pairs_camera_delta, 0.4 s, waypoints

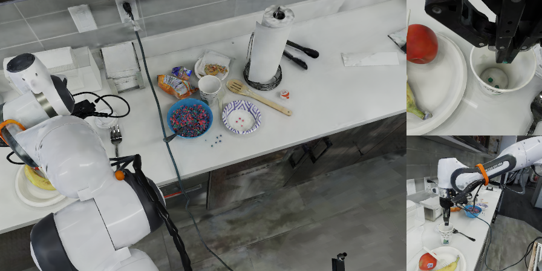R -439 -18 1009, -1 46 89, 69 -64 34, 7. Camera 1037, 0 -45 -89

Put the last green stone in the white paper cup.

position x=+1 y=-1 z=+1 rotation rx=+0.0 ry=+0.1 rz=+0.1 grip=-7
